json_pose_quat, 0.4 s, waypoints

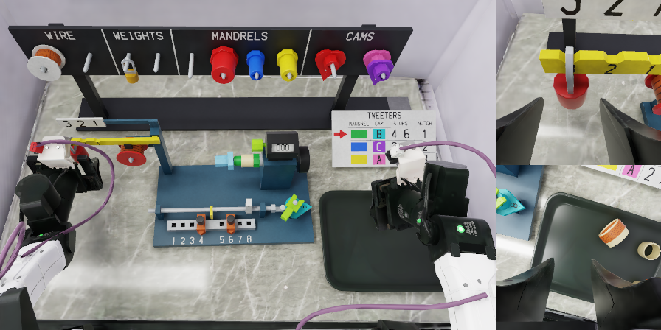R 268 -305 191, 62 17 -76, 27 -96 1, 47. L 405 362 147, 98 1 -22, 1 -100 1, 71. Camera -24 5 951, 46 -3 -89, -2 -100 3
{"right": {"position": [0.268, -0.305, 0.191], "rotation": [0.045, -0.930, -0.130, -0.340], "gripper": 0.047}, "left": {"position": [0.405, 0.362, 0.147], "rotation": [0.002, -0.780, -0.007, -0.626], "gripper": 0.071}}

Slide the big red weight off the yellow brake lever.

{"right": {"gripper": 0.046}, "left": {"position": [0.414, 0.362, 0.163], "rotation": [0.006, -0.767, -0.009, -0.642]}}
